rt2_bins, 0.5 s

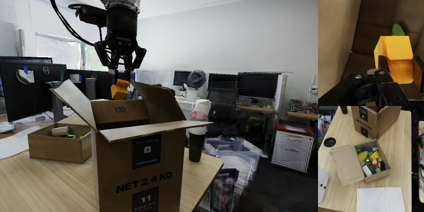R 440 -250 355, -2 1 -100, 95 -30 -2, 30. Camera 136 -593 382, 80 57 -20, 59 -81 5

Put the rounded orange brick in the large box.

0 125 133 81 137 125 134 254
